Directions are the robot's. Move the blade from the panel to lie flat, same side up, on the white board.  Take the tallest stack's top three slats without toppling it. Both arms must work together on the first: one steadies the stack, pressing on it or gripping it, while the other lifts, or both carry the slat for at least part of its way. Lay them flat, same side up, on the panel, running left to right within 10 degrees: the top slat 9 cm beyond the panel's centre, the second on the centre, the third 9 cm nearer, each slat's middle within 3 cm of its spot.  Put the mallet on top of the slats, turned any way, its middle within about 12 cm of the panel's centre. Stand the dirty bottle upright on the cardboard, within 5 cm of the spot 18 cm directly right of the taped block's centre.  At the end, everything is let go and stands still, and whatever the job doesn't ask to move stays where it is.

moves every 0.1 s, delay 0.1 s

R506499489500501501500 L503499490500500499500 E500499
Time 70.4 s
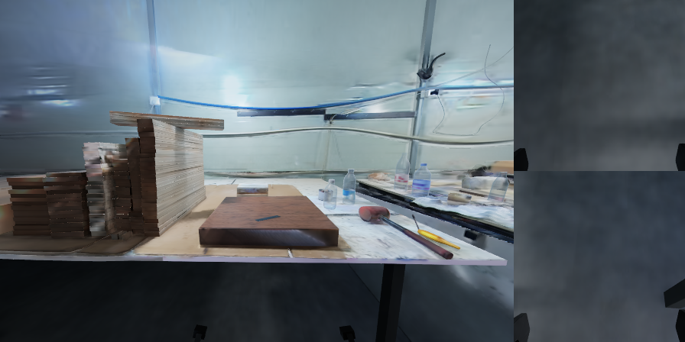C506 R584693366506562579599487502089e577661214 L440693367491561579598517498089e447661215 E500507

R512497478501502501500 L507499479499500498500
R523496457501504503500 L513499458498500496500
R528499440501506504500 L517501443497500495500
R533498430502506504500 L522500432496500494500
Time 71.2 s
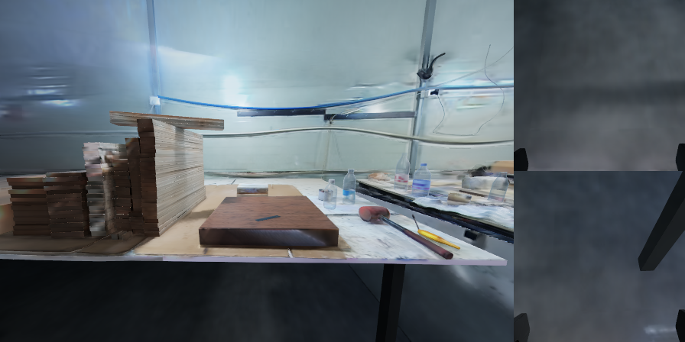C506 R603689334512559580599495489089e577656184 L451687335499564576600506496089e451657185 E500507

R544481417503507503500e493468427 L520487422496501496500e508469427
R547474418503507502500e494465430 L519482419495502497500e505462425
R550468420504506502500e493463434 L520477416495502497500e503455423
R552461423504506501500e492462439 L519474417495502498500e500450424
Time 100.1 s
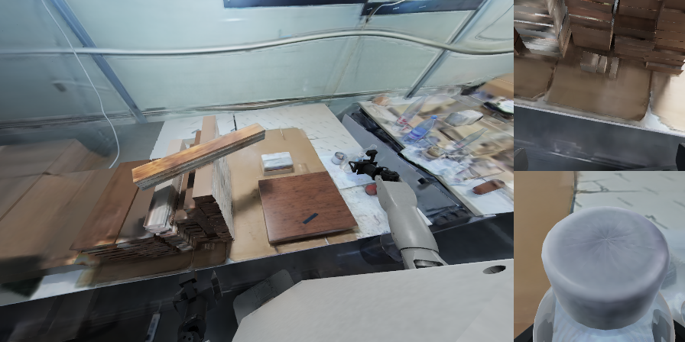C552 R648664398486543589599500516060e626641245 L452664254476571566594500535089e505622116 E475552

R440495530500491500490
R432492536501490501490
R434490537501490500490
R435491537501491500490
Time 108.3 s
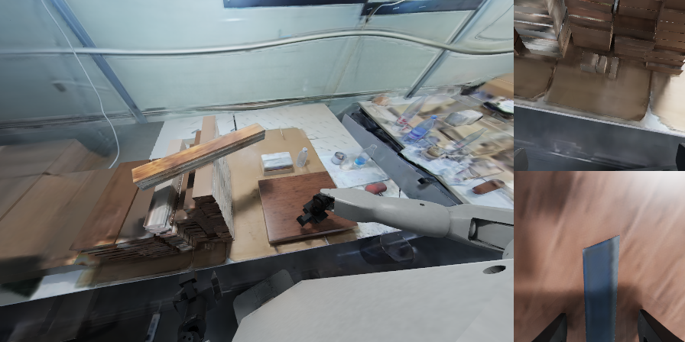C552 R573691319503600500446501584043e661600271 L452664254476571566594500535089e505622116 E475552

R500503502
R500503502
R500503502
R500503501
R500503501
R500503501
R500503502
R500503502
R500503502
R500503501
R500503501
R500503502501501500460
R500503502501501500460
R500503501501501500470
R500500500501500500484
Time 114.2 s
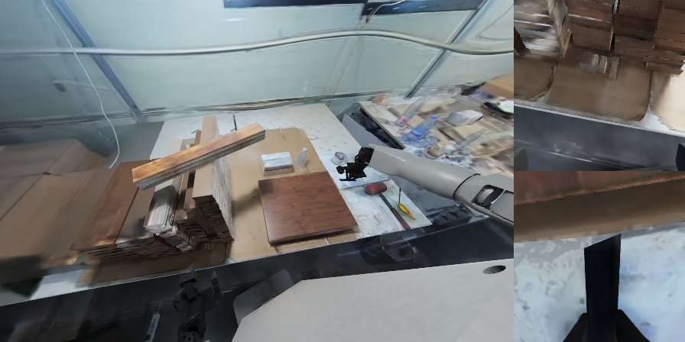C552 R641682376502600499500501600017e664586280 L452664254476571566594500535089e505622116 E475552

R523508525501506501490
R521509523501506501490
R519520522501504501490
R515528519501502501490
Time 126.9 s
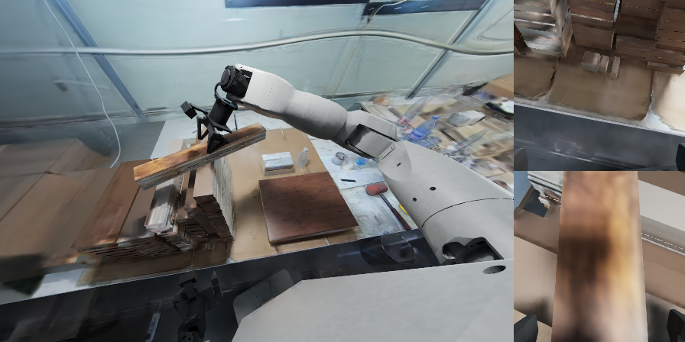C552 R454584343445576466447499585078e584577336 L449664255476571566594500534089e501622117 E475552

R501507499
R501501499
R501493500
R500493501
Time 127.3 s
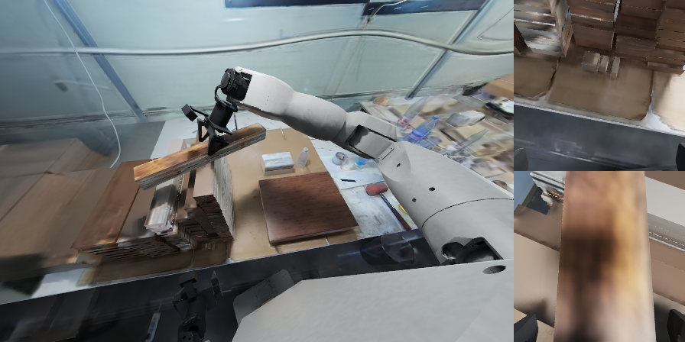C552 R455586342446576465446501584078e584577335 L449664255476571566594500534089e501622117 E475552

R500496501
R500496500
R500496501
R499497501
R499497501
R500497500
R500498500
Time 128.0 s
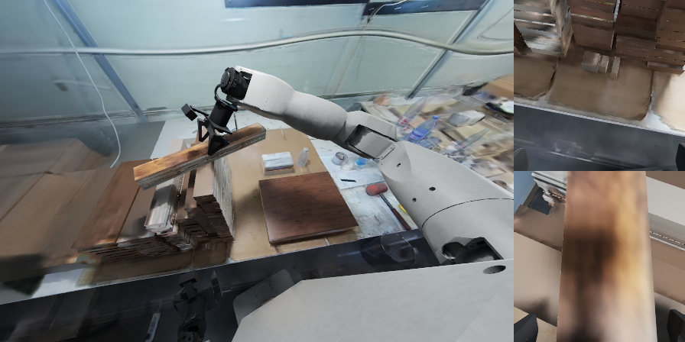C552 R455586342446577465447501585078e584577335 L449664255476571566594500534089e501622117 E475552

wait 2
R499499501
R499500501
R499501501
R499502501
R499501501500500500460
R499501500500500500460e502495501
R499500500500500501460e502495501
R500499500500500501460
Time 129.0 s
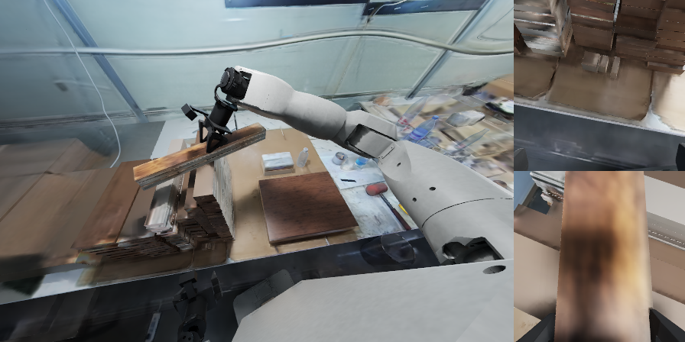C552 R455586343446577465447501585055e584577336 L449664255476571566594500534089e501622117 E475552

R501499500500500500460
R501499501500500500460
R501488501
R501477500
R500470500
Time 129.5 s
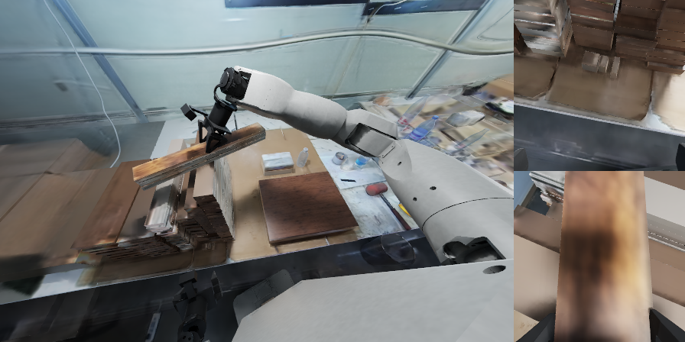C552 R454586342446577465447501585055e584576336 L449664255476571566594500534089e501622117 E475552

R499464501
R498473501
R498484500
R498493498
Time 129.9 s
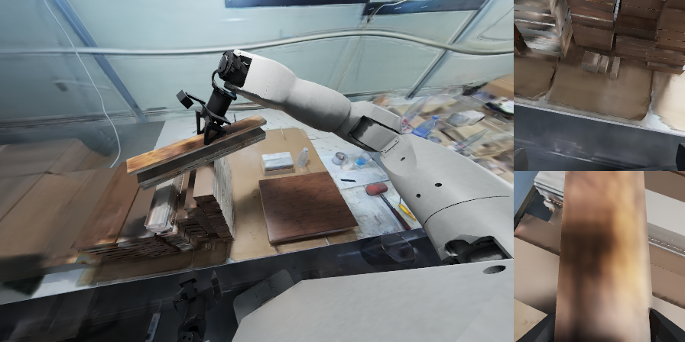C552 R455577343446577466447500585055e584571337 L449664255476571566594500534089e501622117 E475552

R499496498
R499496498
R499496499
R499496499
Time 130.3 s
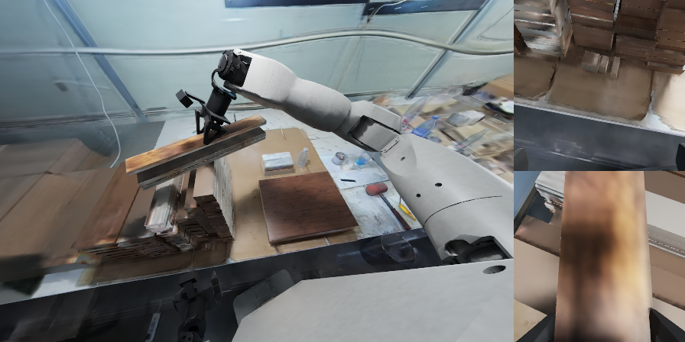C552 R455577343446577466447500585055e584571337 L449664255476571566594500534089e501622117 E475552

R500497499
R500497500
R500497500
R500497501
R500498501
hold
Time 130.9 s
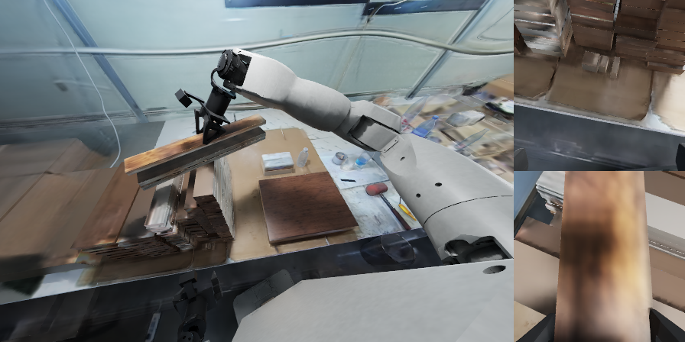C552 R455576343446577466447500585055e583571337 L449664255476571566594500534089e501622117 E475552

hold
hold
R511498504 L505494505501506503475
R522498509 L511489509501512506475
R544497518500499500490 L519482516503521511486
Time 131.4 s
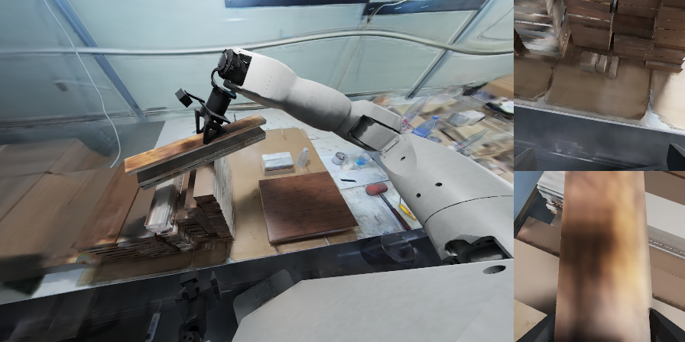C552 R456576343446577465446501584055e585570337 L451664255478571567595502530070e498622116 E475552

R560497526500498500490 L523476522506527514500
R571497531 L528473525508532516500e409497492
R573497533501500500490 L532470527509536517500e398497500
R573498530500499500490 L536467530512540518500e389495509
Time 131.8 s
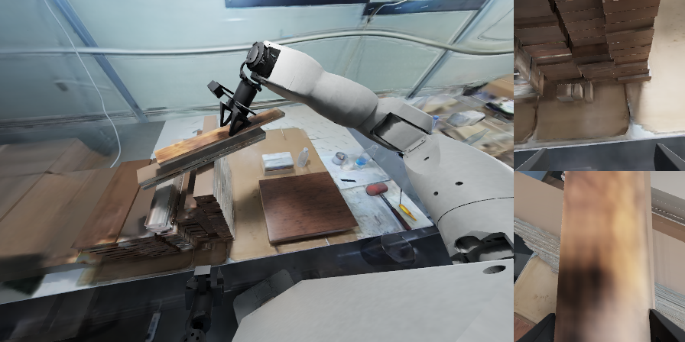C552 R478574352447576463444500583055e602568334 L458658261488565575599513505063e478621113 E475552

R571499528500498499490 L540464532514544519500e382495519
R571499528e548485482 L545462535517547520500e380495530
R571498530500499500490e546484481 L550460537519550521500e381497542
R573495531 L556459541522551522500e390502554
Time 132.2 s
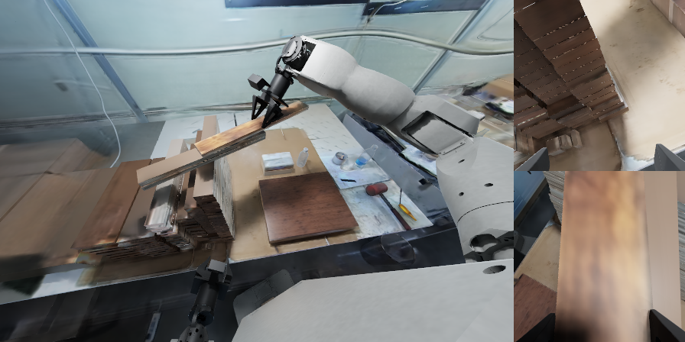C552 R501574359449576461440501580055e618565329 L465651268502557582595525481063e458621114 E475552

R573493532500500500490 L560458544525551523500e402508565
R570501530500500500490 L560462544526546522500e422514568
R543504518 L552468538523538520500e441515562
R543509518500500500490 L553470537523535519500e455519564
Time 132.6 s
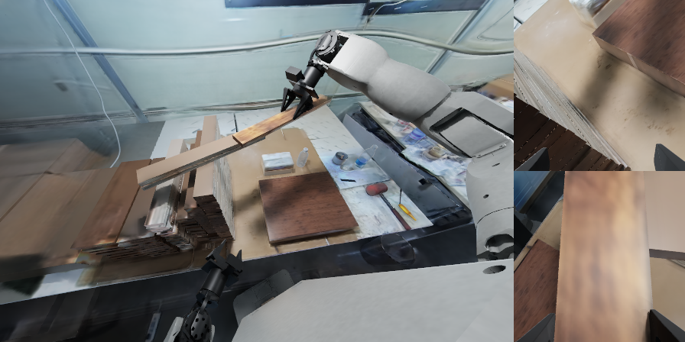C552 R528572370450576459438501578055e632561322 L478642277526544586578543455063e437624125 E475552

R527507510e512491493 L546474533521529516500e466518557
R537519515e515492490 L548475536522527515500e478522560
R527511513 L540479530519521513500e486520551
R538516518501501500490 L543478533520520512500e494523555
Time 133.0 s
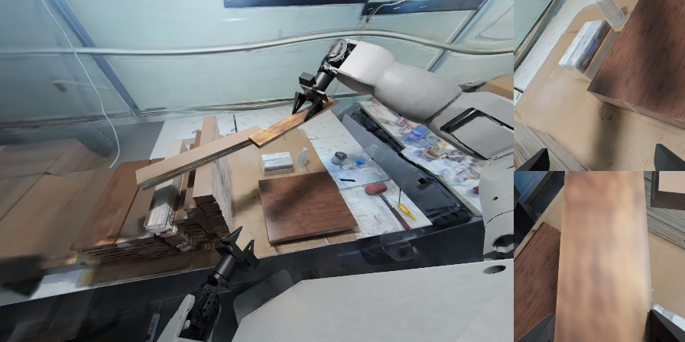C552 R542578376450577459437500578055e637559318 L493636286545532583556563446063e428630141 E475552

R527512511 L534481528516515509500e499519545
R530531513 L535480533517513508500e506522549
R520527508 L523485526512507505500
R528539512 L524485529512507505500
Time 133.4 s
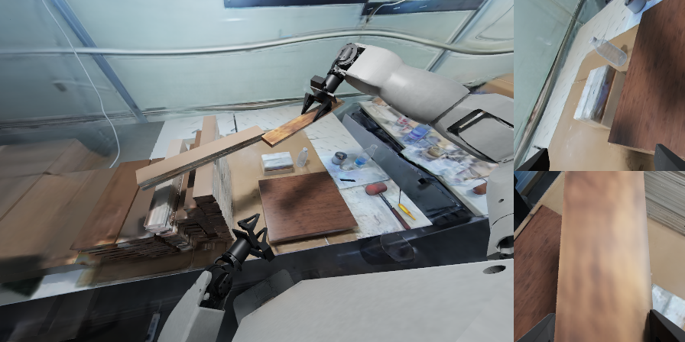C552 R552583382450577460437499577055e641559316 L506630296558521579537579452063e428637156 E475552

R521527508e505496496 L518489519509505503500
R524539512e504499497 L523489532513505506500
R527547515500500500490 L527484545518504508500
R528554518 L530485557519502510500
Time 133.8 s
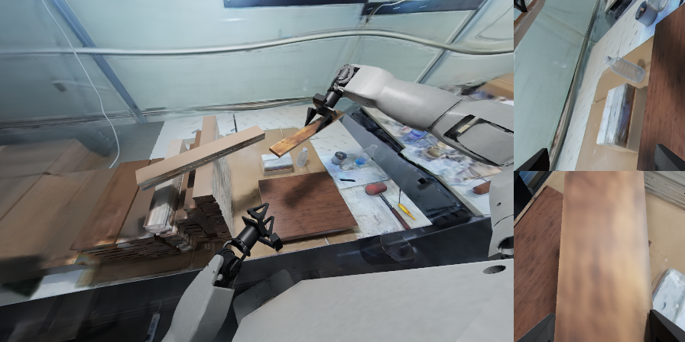C552 R561599385451577459436500577055e642561314 L514628306562514577528589462063e432642169 E475552

R528561514 L524482563518498509500
R519551507499500498490 L518486562516494509500
R511536504 L516490561514492510500
R504514502 L514493558512491511500
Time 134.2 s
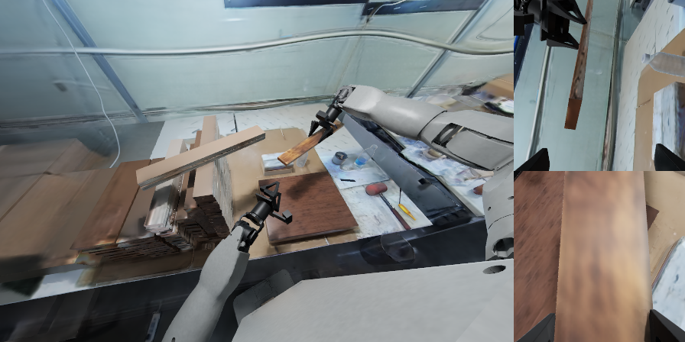C552 R571619390452577459437501577055e641566314 L523624329558503582515598485063e441648191 E475552

R500501503 L513493557510491511500
L509491545508493508500
Re501492501 L507491533505496506500
Re501492501 L505493516503498503500
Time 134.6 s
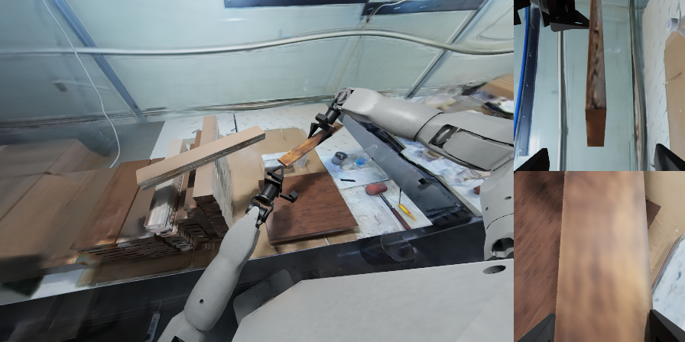C552 R571621391452577459437501577055e641566315 L527623348549500587502600499063e449649207 E475552

R501496502 L501498506
R499495502
hold
R502504498
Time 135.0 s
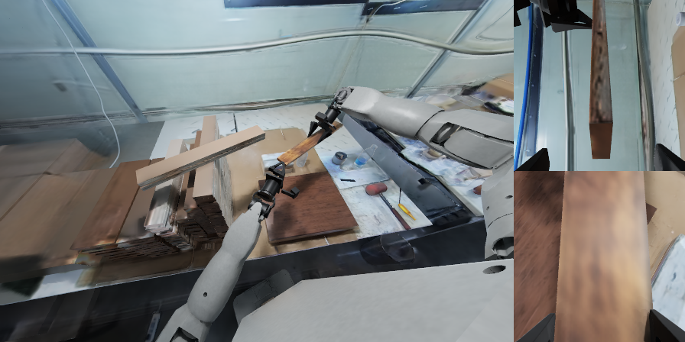C552 R571620391451577460436500577055e640565315 L528622351548499588500600501063e450648211 E475552

hold
R500497501
R499497501
hold
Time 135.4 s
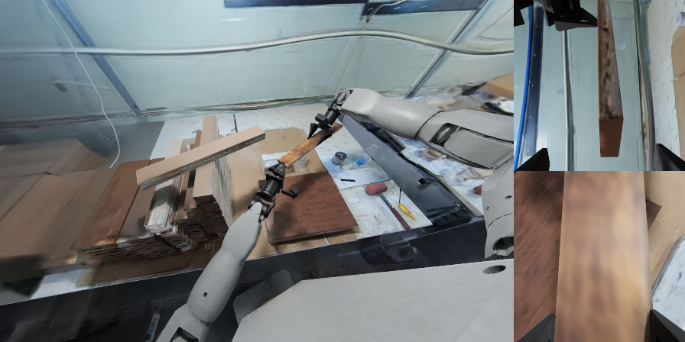C552 R571621391452578459436501577055e640565315 L528622351547499588500600501063e450648211 E475552

hold
hold
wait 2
R497499493 L499501501
R493499486 L499503501
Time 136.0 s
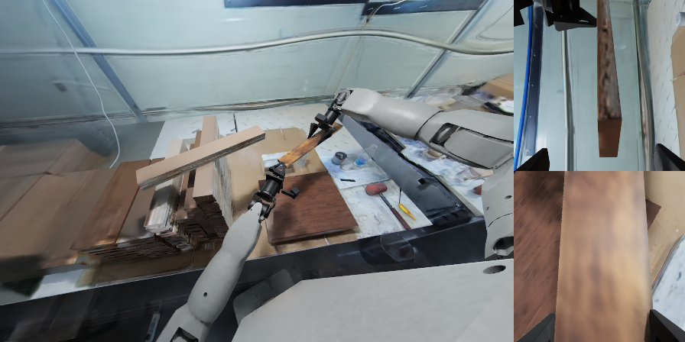C552 R571621391452578459436501577055e640565315 L528622351547499588500600500063e450648211 E475552

R489499475 L499502501
R487500469
R491502472
R495502479
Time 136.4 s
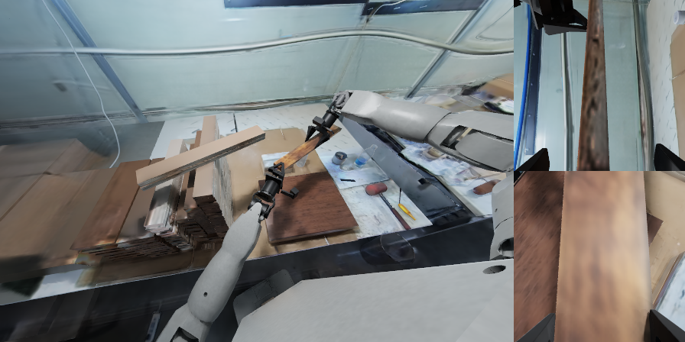C552 R565620383451577460437500577055e645564312 L528623351547499588500600500063e450648210 E475552

R499502490 L500499500500501500460
R501501496 L500498500500500500460
R502501498 L500498500500500500460
R502501499 L500498500500500500470
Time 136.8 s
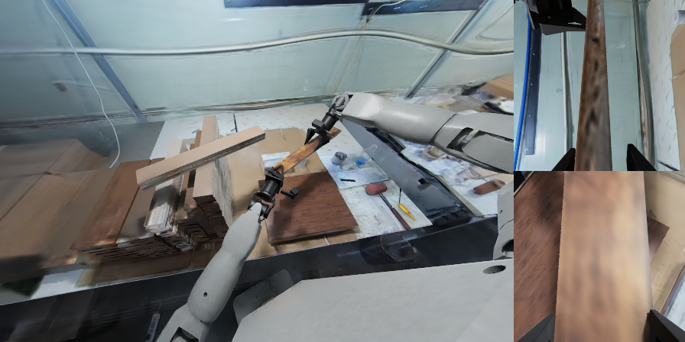C552 R564620379451577460436500577055e647563310 L528623351547499588500600501023e450648210 E475552

R501501498 L500499500499500500485
L500499500499500500486
L500499500500500500486
R502509497500501500490 L501508499500501500490
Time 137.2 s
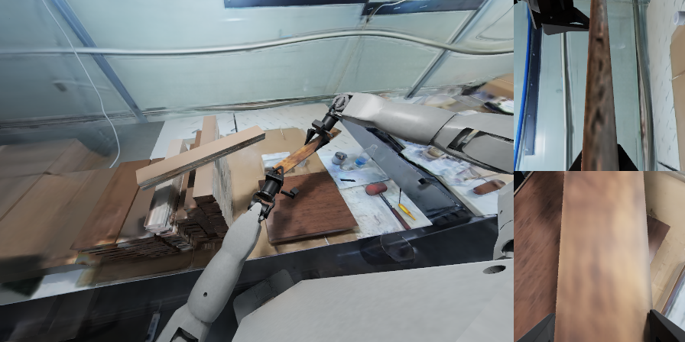C552 R564621379451577460437500577055e647564309 L528623351547500588501600500015e450648210 E475552

R503518495500502500490 L501517497
R505529491500503500490 L501531495499502500490
R506536489499503500490 L503538492499503500490
R506539488499503500490 L503542492499503500490
